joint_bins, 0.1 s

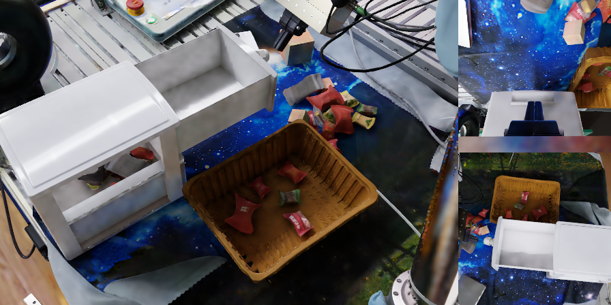R joints -39 -70 78 -75 -60 50, 574 -107 166, 6 61 -79, -100 10 0, 0. Camera 123 411 724, 46 -40 -79, -65 -76 1

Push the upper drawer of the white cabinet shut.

128 128 128 128 128 128 0
